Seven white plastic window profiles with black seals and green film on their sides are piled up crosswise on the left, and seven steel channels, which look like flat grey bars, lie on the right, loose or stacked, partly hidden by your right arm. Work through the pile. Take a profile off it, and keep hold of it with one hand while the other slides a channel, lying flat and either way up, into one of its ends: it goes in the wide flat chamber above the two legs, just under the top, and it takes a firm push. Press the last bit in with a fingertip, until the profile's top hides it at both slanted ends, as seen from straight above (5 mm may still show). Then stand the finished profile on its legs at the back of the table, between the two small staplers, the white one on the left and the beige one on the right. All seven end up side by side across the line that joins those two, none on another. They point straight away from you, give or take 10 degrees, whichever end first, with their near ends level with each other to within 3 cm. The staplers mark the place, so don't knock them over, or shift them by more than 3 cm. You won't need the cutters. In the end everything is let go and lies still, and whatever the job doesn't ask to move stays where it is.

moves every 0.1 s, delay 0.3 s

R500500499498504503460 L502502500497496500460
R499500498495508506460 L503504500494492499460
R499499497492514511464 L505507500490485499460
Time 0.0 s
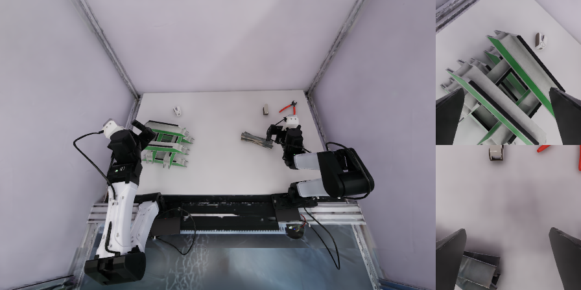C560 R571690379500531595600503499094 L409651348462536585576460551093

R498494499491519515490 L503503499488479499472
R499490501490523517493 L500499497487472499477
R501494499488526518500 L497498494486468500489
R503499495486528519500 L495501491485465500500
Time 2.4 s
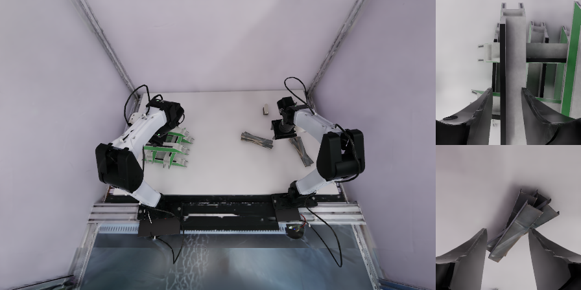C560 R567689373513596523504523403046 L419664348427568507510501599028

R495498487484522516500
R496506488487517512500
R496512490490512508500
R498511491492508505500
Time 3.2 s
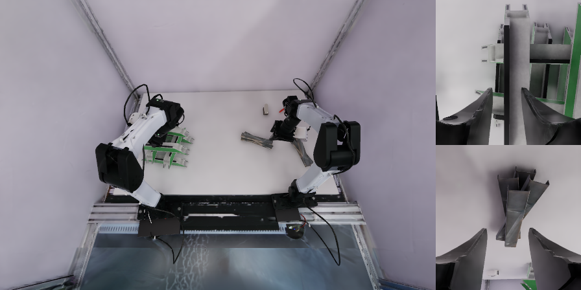C560 R564691370494600505473503404046 L419664347427568506510502599028

R502504492495503500500
R502504492496503500500
R502503494497502500500
R501502494497501500500
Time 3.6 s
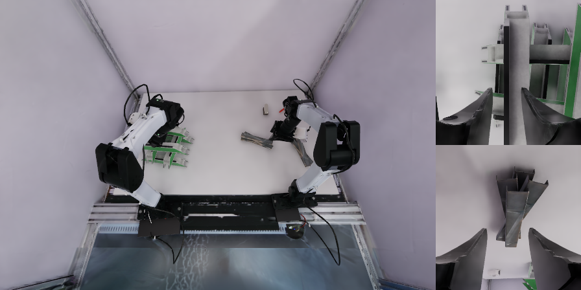C560 R564691370494600504471502404046 L419664347426567506510502599028

R501500496
R500500498
hold
hold
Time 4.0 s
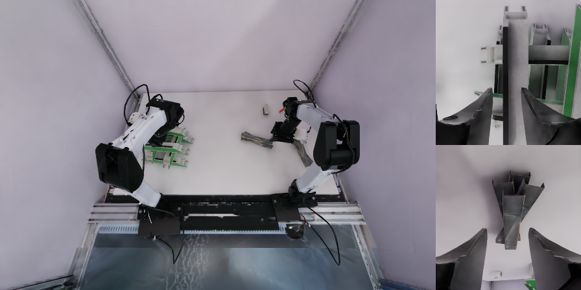C560 R564692369493600501469499405046 L419664347426567507510501599028

hold
hold
hold
R498510500501497500500 L502510502501500499500
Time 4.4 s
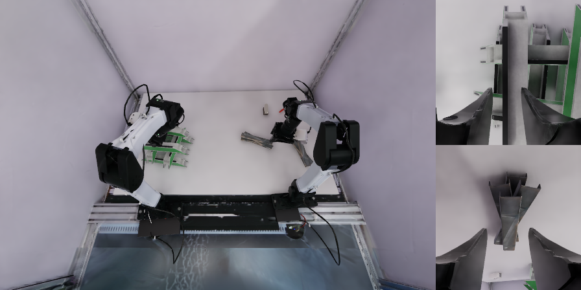C560 R564692368493600500469498405046 L419664348426567507510501599028

R496522499501494500500 L504519504503500499500
R496529498501493500500 L503525501
R495530500502493500500 L501527496499500500500
R496522505504494500500 L501522495
R497516507505495500500 L500517494498501500500
R496509507504496500500 L500513494
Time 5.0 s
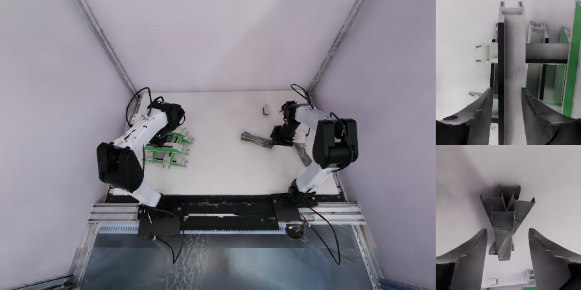C560 R565698366494600497471495404046 L419668348427567508510500599028

R497505505503496500500 L500509495
R497503504503497500500 L501505495
R497501503503497500500 L500505494
R497501502502497500500 L500505494
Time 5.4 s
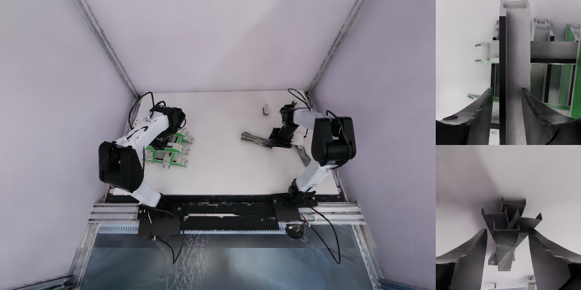C560 R564703367494600499472497404046 L419672348427567508510500599028

R497501501502497500500 L500505494
R497501501502497500500 L500504494
R497501500 L501504494
R497500500 L501504495
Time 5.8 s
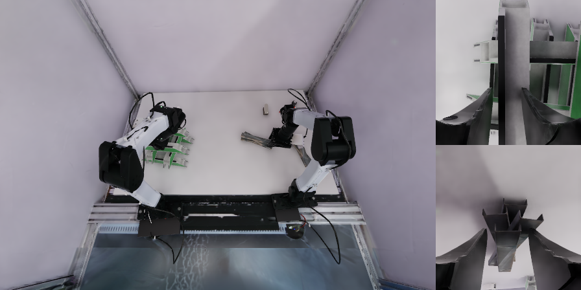C560 R564703367494600499473497404046 L419672348426567508510500599028

R498499501 L502504495498499499500
R499498501 L502504495497499498500
L502504496497499498500
L502504496498499498500
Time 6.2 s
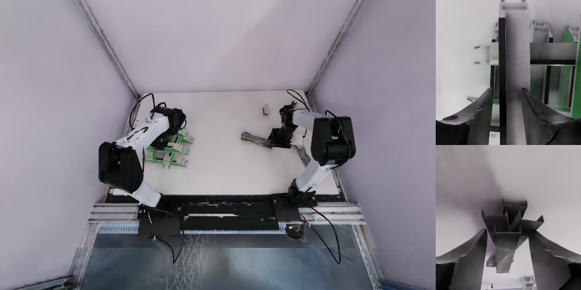C560 R564704367494600500475498403046 L418672348425566509511499599028

L502503496498499498500
L502503496498499498500
L502503496
L501503496
L501503496
L501503496
L501503497
L501502497
L501502497
L501503497
L501503497
L502502497
L502502497
R500500501500500500460 L502502497498500499471
R500500501500500500460 L501503497498500499471
R500500501500500500467 L501503497497500499482
R500500501500500500475 L502503498498500499494
R500500501500500500475 L502503498498500499494
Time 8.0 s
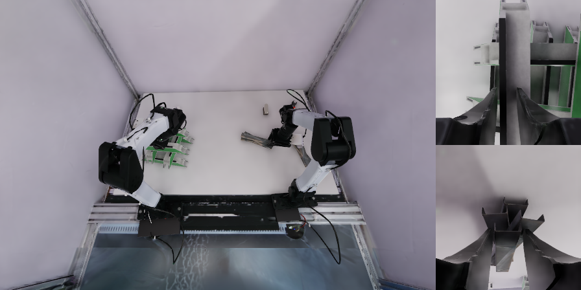C560 R564704368493600500475499403026 L418672347425566509511500599007

R500500501500500500475 L502503499498500499493
R500488501 L502493498
R500477501 L502483498
R500469501 L502476499
R501466498 L501470502
R501478494 L499472506503500501493
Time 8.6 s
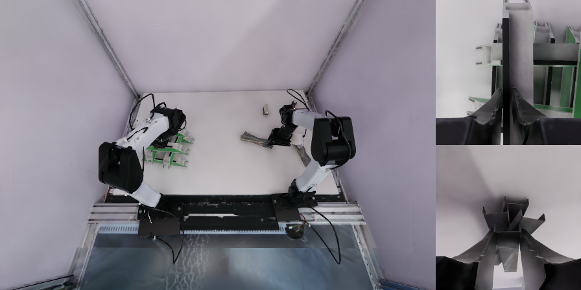C560 R564703368493600501475499403026 L418672347425566508511501599007

R501490491496500500490 L496475510506501503493
R501499491496500500490 L494478512508502505493
R501500494497500500490 L493479513509502505493
R501500496 L493479515509502506493
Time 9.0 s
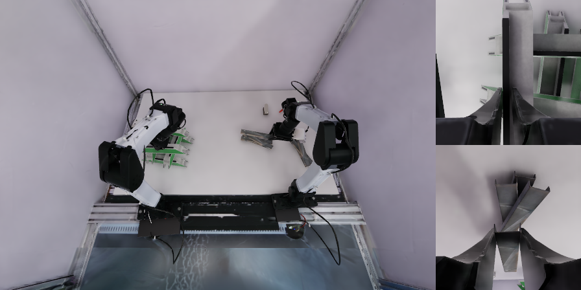C560 R563694370493600504475502403026 L421670343429571500509508599007

R501500496 L493479515509502506493
R501500497 L492480514509502506493
L492484511507502506493
L491488507505502506493
